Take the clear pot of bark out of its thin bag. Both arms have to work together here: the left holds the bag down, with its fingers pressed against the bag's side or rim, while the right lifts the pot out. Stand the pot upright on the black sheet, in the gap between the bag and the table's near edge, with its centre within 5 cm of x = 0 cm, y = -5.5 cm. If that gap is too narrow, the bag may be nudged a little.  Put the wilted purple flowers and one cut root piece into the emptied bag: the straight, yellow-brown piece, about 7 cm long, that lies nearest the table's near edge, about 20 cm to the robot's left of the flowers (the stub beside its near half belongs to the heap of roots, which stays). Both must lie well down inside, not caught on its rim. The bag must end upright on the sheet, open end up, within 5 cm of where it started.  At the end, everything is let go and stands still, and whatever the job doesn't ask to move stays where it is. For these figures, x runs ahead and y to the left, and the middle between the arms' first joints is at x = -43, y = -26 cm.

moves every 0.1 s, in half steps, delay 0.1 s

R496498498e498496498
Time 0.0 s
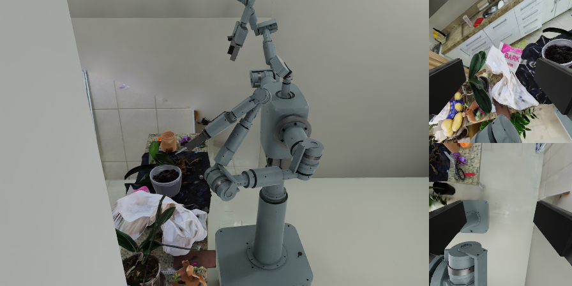C535 R525706763468595495488501599088e570689829 L481705540422562490522542588088e503729523

R483496490498508498500e491486493
R468490480498518500500e484470482
R453484471498522500500e477458473
R438480459498526500500e466446462
R423480447498532502500e455438451
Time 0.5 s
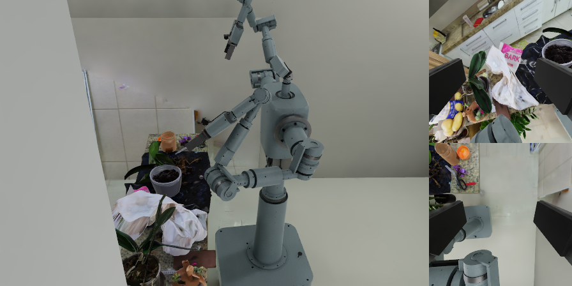C535 R519703759466594498498502600088e567682825 L481705540422562490522542588088e503729523

R409484434498536504500e445434438
R396488420495536506500e432434426
R390498405495536506500e419436413
R383510391493536505500e407444399
R377526374493534507500e396456388
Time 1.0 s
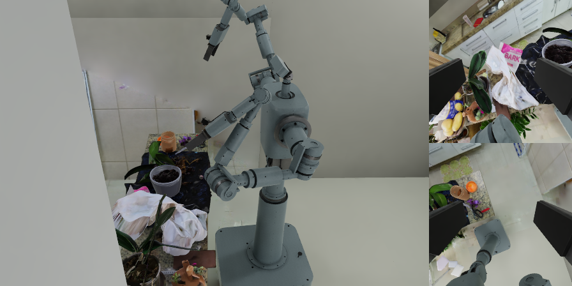C535 R491697736460591506534508594088e549663803 L481705540422562490522542588088e503729523

R377544358491532507500e389470375
R387562343487530507500e388488369
R398580332487528507500e387506361
R409598321485524504500e389526355
R428614313482522502500e397544354
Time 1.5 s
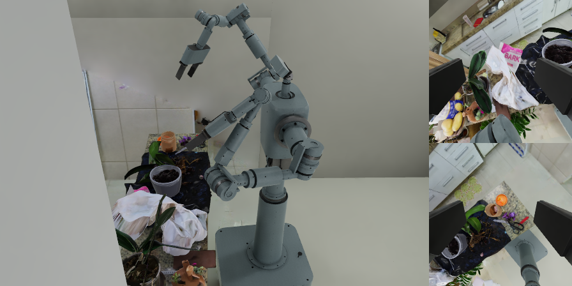C535 R462708698454588509556522580088e523657773 L481705540422562490522542588088e503729523

R448626313480520500500e409560357
R472630316476518497500e422570365
R492638318476516495500e436580368
R511632328477514493500e451584376
R528624342477512489500e464584387
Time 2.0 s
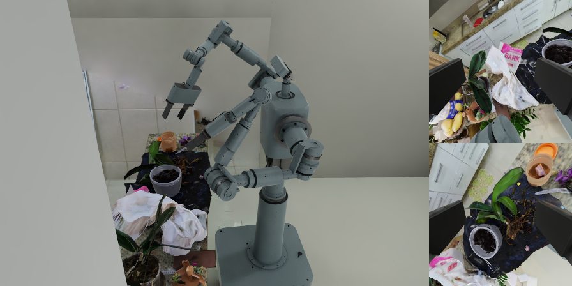C535 R450738647453588498569539561088e501672734 L481705540422562490522542588088e503729523

R540616360479512490500e477582401
R548602377483510490500e486574412
R548586397485508488500e494566429
R541568420487508491500e498552447
R532550445491506493500e498538466
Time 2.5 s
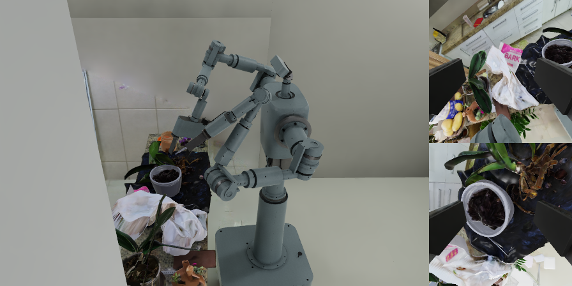C535 R462766607460590484578543545088e496692708 L481705540422562490522542588088e503729523

R517532472494504495500e498524484
R505516492e496510498
R498508504
R495506506
R498508504
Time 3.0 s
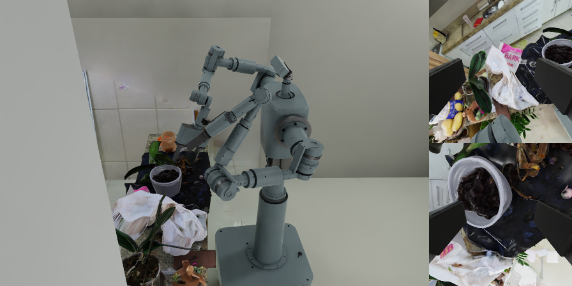C535 R466771601461590481580543542088e496697703 L481705540422562490522542588088e503729523

R496508504
R496506504
R498504504
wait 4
L494508503e500510502
L478528516502506496500e498536504
L462558532505512494500e499568508
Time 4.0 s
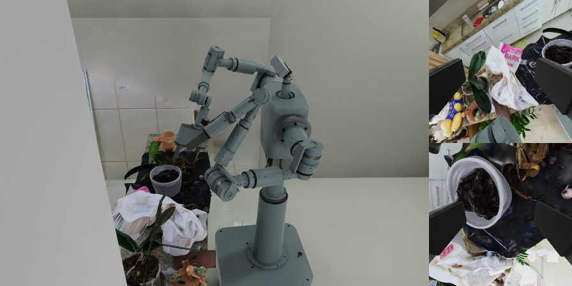C535 R466771601462590481581543541088e496697703 L481705540422562490521541589088e503729523

L449586545507516493500e502602514
L443612556511520489500e510628517
L445634564513520487500e524648521
L450648571515520488500e541660527
L462660572519520488500e559666529
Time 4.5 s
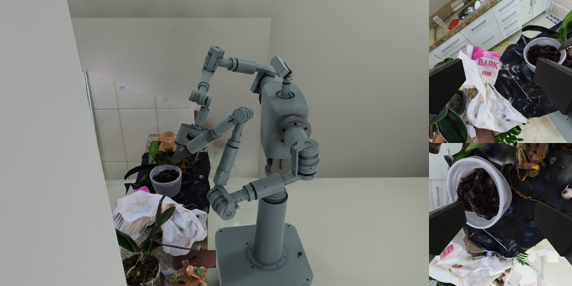C535 R466771601462590481581543541088e496697703 L466733555427567510540530586088e508762528

L474658572521518488500e577662531
L489660567521514488500e593652534
L501650561519510490500e603638534
L512634552517508490500e605614532
L517614544517506492500e601594529
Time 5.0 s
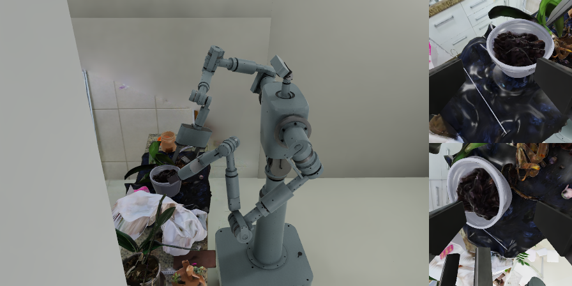C535 R466771601462590481581543541088e496697703 L460768572434568532553512584088e526799535

L521594532513502493500e590572526
L520568522509500495500e570550518
L513538513506500497500e541528511
L506518505e518512504
L502506500
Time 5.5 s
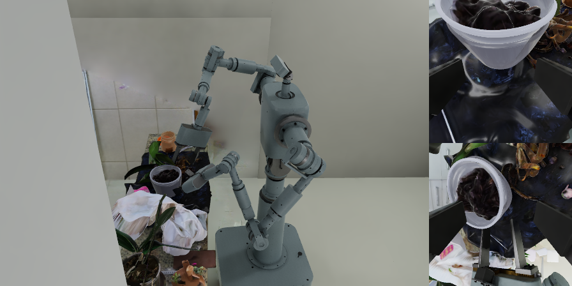C535 R466771601462590481581543541088e496697703 L464790580439567541556500583088e547816541

hold
hold
hold
R496510500500500500482 L496500502500502502460
R494520499500500500482 L494498501502500504460
R492522499500500500474 L494500501502500504460
